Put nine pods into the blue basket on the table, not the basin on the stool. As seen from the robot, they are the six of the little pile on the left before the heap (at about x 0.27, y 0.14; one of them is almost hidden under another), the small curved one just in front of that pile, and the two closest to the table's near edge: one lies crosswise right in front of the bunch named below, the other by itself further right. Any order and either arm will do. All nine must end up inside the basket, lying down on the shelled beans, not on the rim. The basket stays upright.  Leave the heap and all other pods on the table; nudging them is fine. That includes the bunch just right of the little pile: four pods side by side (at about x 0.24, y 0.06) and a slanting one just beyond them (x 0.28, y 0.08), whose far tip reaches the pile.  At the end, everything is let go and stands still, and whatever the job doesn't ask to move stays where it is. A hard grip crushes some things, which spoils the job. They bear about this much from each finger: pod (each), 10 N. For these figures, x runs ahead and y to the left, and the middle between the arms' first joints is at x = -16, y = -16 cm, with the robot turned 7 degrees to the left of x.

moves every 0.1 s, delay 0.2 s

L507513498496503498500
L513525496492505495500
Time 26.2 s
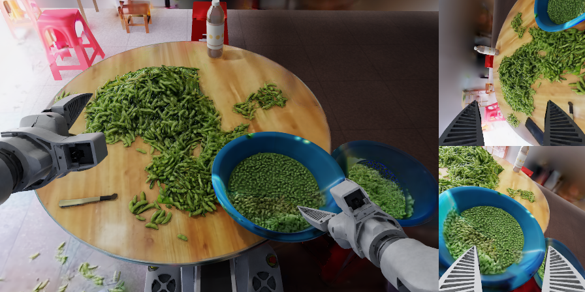C551 R564649336495565575586464537119e626613228 L437608352504556583508582444119e374583236

L515528496491505494500
L516527496491505495500e500501497
L516528496492504496500e500496498
L515532495491504496500
L516532494491503496500
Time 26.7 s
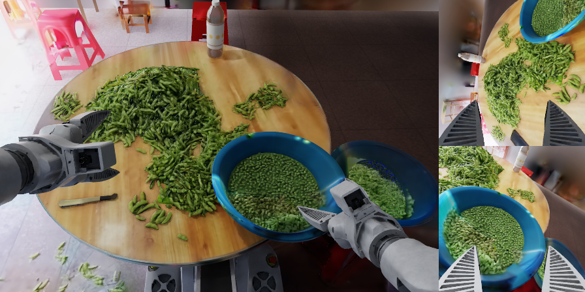C551 R564649336495565575586464537119e626613228 L443620350515565574509574433119e373585236

L515529495492502497500
L514527495493500498500
L514528495493499498500
L513526496494497499460
L513525497494496500460
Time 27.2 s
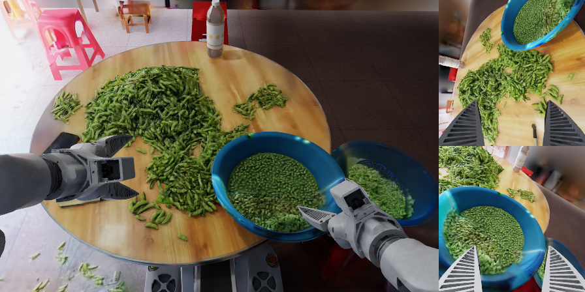C551 R564649336495565575586464537119e626613228 L452637347522575562511561422119e374582241

L510521500495495501460
L510514504497495499460
L508502508500495501463e501489543
L509503508499495501487e503480550
L509497508500495503500e506466553
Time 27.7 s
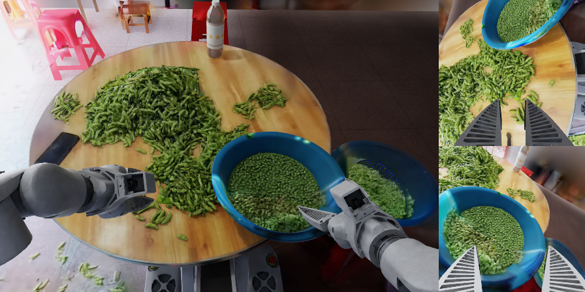C551 R564649336495565575586464537119e626613228 L458654342522583552518549414036e375576253

L512504505498494504500e517452573
L513512502494493506500e526450582
L512521498491493508500e534452587
L508529495488496512500e540456584
L503535493486500514500e543461578
